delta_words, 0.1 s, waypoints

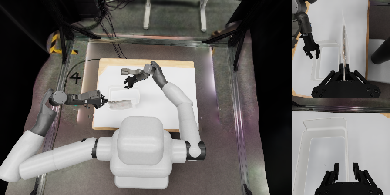R -137 1217 495, -70 70 -12, -9 8 99, 32. L -208 955 292, 72 67 18, 11 14 -98, 2. Camera 1309, 1 95 31, 100 -1 0

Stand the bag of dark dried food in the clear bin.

R right 42 up 36 away 7 cw 1 open 13 L away 4 tipnear 1 close 2
